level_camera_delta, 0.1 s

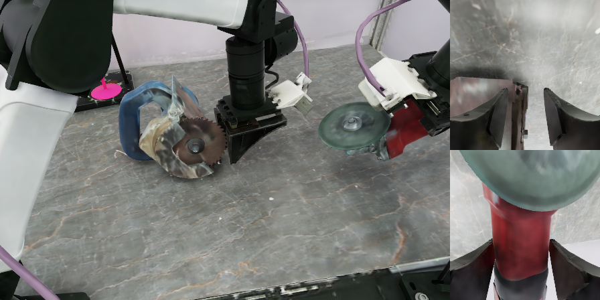R 294 293 386, -17 95 25, -32 -29 90, 62. L 2 383 418, 6 100 -7, 29 -9 -95, 45. Camera 441, -2 68 73, 100 4 0

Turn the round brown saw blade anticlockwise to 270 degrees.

R500500500500500500459 L501499501500500500456
